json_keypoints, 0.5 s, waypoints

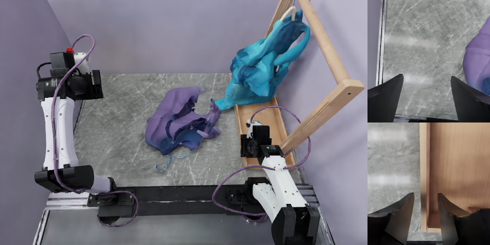R 192 -305 62, 54 1 -84, 0 -100 -1, 36. L 325 348 332, 68 6 -73, 10 -100 0, 71. Camera -186 3 956, 52 -2 -86, -2 -100 1
{"right": {"points": [127.3, -305.3, 163.0, 192.2, -276.4, 62.3, 192.2, -332.6, 61.9]}, "left": {"points": [242.7, 340.8, 419.5, 329.0, 303.0, 332.3, 320.2, 394.0, 332.1]}}

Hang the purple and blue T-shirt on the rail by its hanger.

{"right": {"points": [135.0, -280.4, 235.8, 203.7, -240.6, 141.6, 216.7, -295.4, 144.8]}, "left": {"points": [242.7, 340.7, 419.7, 329.1, 302.8, 332.5, 320.3, 394.0, 332.3]}}
